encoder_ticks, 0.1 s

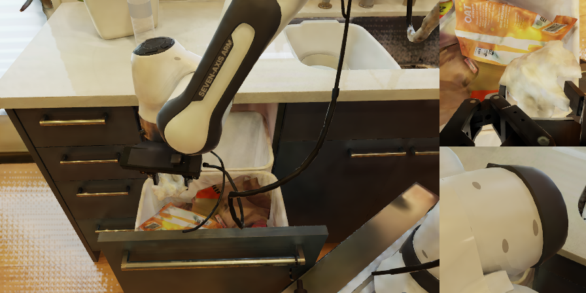R joints 1 24 24 -132 -20 154 82, 461 242 -108, -1 2 -100, 67 74 1, 69. Camera 5 423 479, 59 -41 -70, -57 -82 0
2060,2319,2320,541,1824,3802,2985,69

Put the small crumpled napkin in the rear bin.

2076,2263,2306,506,1804,3795,3011,28
